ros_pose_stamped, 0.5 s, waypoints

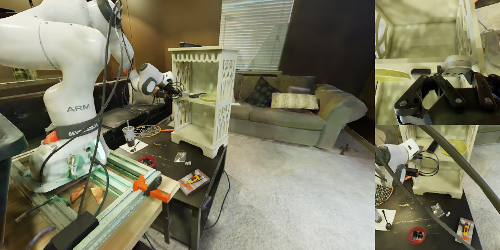R 750 113 421, 76 -22 -61, 27 96 -1, 46. Camera -204 -507 674, 79 45 -41, 49 -87 0
pose: {position: {x: 0.7496, y: 0.1133, z: 0.4213}, orientation: {x: 0.119, y: 0.888, z: -0.063, w: 0.439}}
gripper: {position: 0.0457}

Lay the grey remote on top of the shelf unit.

pose: {position: {x: 0.5926, y: 0.0967, z: 0.4812}, orientation: {x: -0.101, y: 0.962, z: 0.008, w: 0.253}}
gripper: {position: 0.0059}
